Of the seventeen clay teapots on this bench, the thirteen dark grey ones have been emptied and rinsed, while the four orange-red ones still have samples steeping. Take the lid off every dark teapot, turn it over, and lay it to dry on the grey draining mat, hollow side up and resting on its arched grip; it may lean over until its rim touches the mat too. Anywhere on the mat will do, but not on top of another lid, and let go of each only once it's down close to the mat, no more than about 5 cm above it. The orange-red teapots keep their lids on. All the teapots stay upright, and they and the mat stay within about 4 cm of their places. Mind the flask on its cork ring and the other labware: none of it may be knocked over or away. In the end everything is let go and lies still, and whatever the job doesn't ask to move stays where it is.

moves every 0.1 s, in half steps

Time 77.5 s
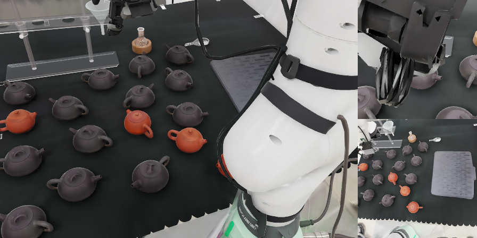C546 R454606446467594512454473585094e534516348

R497504490500500500472
R492510479500500500472
R481524448504500496480
R468534419505500491493
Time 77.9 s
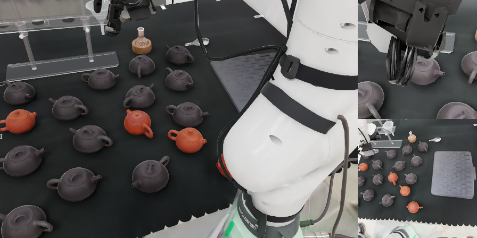C546 R452609442468594511453475585068e534516347

R456546382514500478500
R453552356521498468500
R452554342528496455500
R451554336533494448500
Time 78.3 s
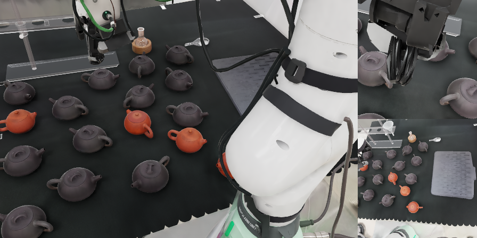C546 R443619422485597518448477582068e531516343

R456554342534494442500
R459556347536496436500
R454562358536496434500
R444568367535496430500
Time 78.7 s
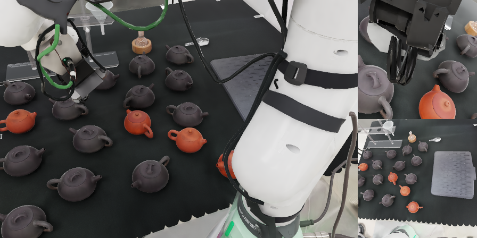C546 R438626395515592536438481576068e522518341

R435574374535498430500
R427578379533498430500
R426582385532500435500
R426582387530500439500
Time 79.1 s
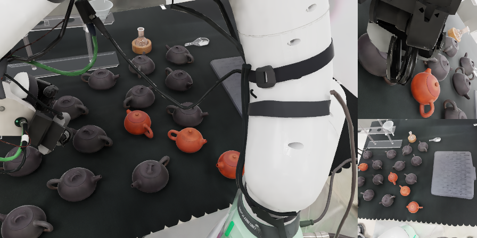C546 R431637373543575551431491571068e498532345

R434572402525502449500
R439562418522502460500
R452540446517502472500
R463520468512502483500
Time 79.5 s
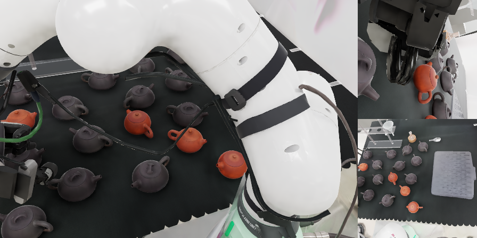C546 R425648358557559558429500570068e478553341

R473502491509504491500
R480488504506504497500
R487482509
R491482509
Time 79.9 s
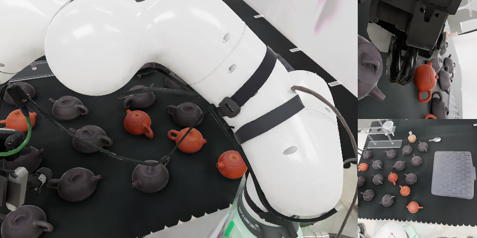C546 R422649357559557558430501571068e475559339

R495486507
R496488504
R496492504
R496496502
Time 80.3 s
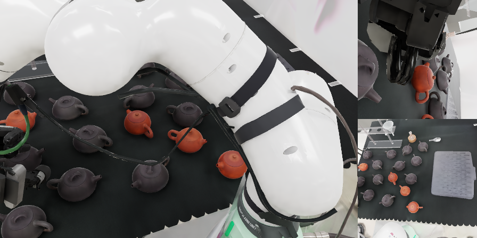C546 R422647358559556558430500572068e475559339

R498498502
hold
hold
hold
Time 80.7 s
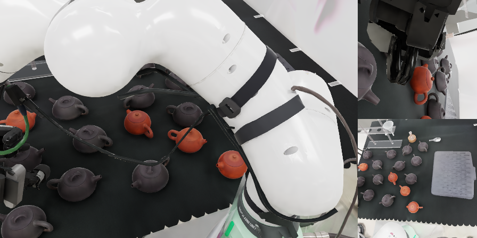C546 R422647358559556559430499571068e475559339

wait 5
R506508499500500500510
R514516501502500500510
R536538502504500498506
R557558506504500496505
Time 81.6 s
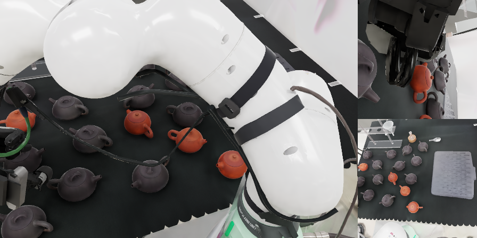C546 R424649358560554559430499571070e474560339

R571582511505498493500
R582596518505500493500
R574594521
R565586524
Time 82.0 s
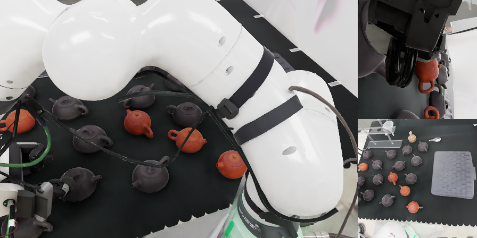C546 R433662360562549562429500571071e474561340

R548568521
R536552516
R523536512
R517528506
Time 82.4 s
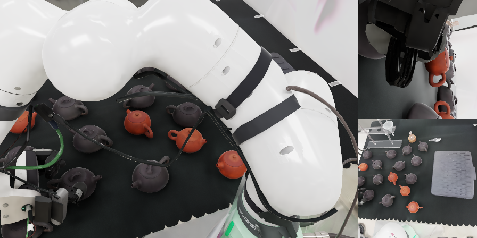C546 R437669363562548562430500571071e473563342

R512518503
R510512501
R510510501
R510508501
R510508501
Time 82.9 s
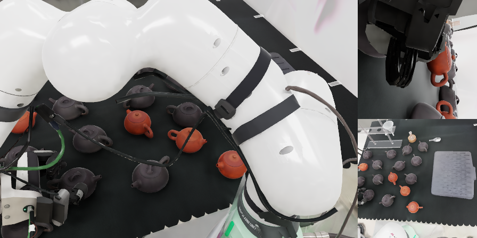C546 R437671363562548562430500571071e473563342

R510508501
R510506503
R508500503
R506494501
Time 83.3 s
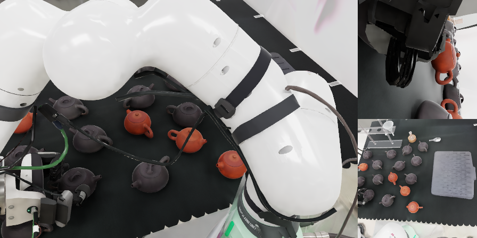C546 R438673363562549561430500571071e473563343

R502490498
R500490496
R498494496
hold
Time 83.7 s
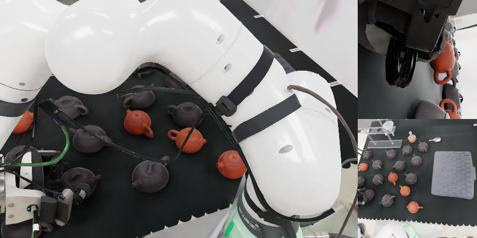C546 R438671363561550561430499571071e474561343

hold
R500504502
R500504502
R500504502
R500504502
R498504502
R498504502
R498504500
R500504500
R500504500
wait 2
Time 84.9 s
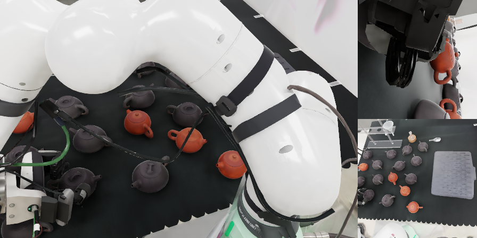C546 R439671363561550561430499571071e474561343

hold
hold
hold
R496498498
R496498498502500500461
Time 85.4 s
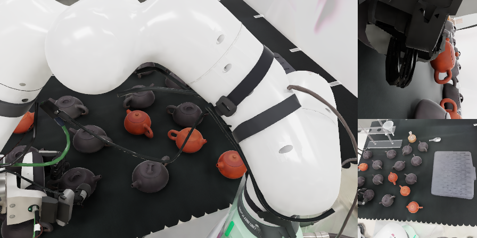C546 R439671363561550561430499571068e474561343

R496498498502500500461
R498498498502500498471
R498500498500500498483
R500500498500500498483
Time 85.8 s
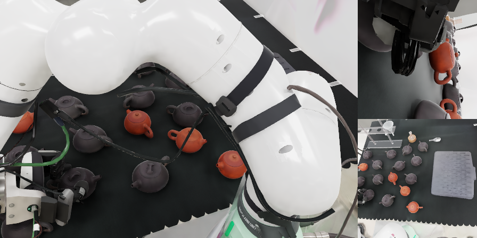C546 R438671363561550561430499571054e474562343

R500500498500500498483
R500494498
R500488498
R500480498
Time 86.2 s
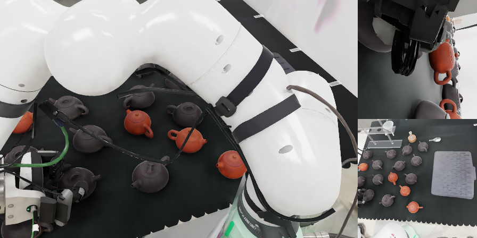C546 R438671363561550561430499571054e474562343

R502470500
R502466500
R504464500
R504468500
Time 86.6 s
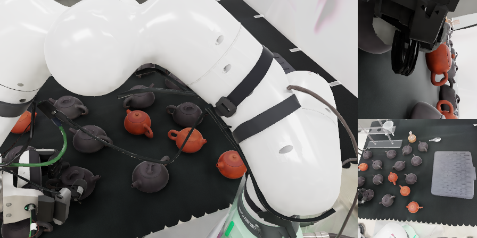C546 R438670363562549561430499571054e474562343

R506472497
R506476497
R508478497
R508478497
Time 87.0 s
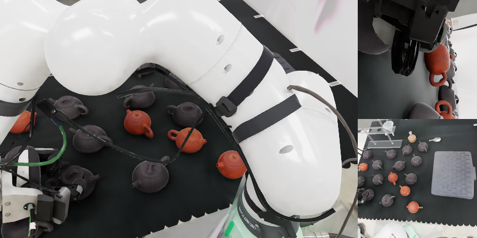C546 R437669363562549562430498571054e474561343

R508478497
R508480497
R508486497
R510492495
